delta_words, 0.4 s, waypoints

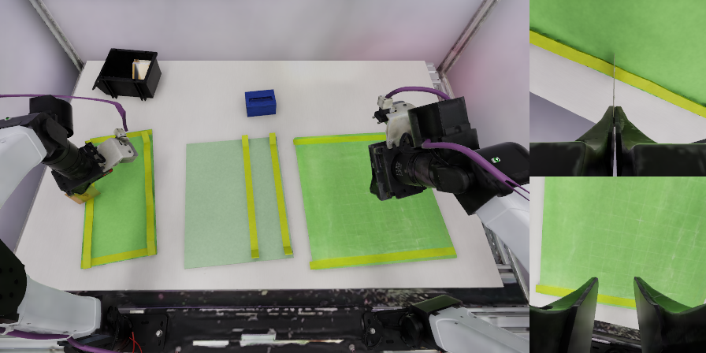R 237 539 259, -14 86 50, 96 0 28, 35. L -412 633 290, -8 99 15, 57 17 -80, 0. Camera 709, 1 89 45, 100 -1 0

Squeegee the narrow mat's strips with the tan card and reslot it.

R down 1 tipaway 0 open 1 L right 17 down 9 near 63 tipnear 2 tipright 1 close 1
